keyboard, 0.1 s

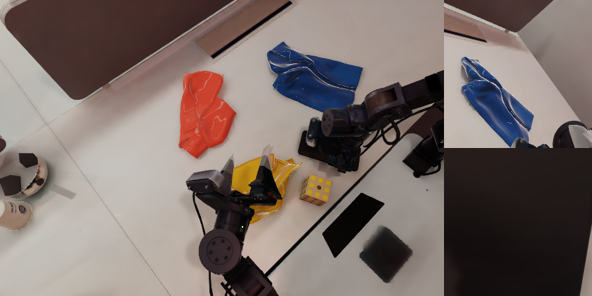R 314 730 282, -3 100 0, 32 1 95, 76. L 50 525 177, 25 5 97, 67 -73 -14, 88. Camera 743, 0 93 37, 100 0 0

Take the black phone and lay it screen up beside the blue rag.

R> z12
